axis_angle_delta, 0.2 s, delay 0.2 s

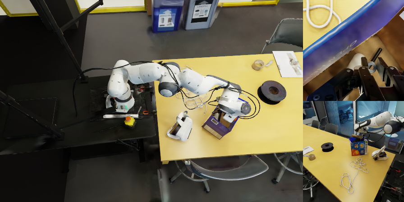R 725 -143 116, -2 40 -92, 99 12 4, 18. Camera 148 -702 1449, 4 45 -89, 100 -8 0

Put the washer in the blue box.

position: 1.6 0.3 -4.0; rotation: 0.12 0.24 -0.96 11.9; gripper: 0.0
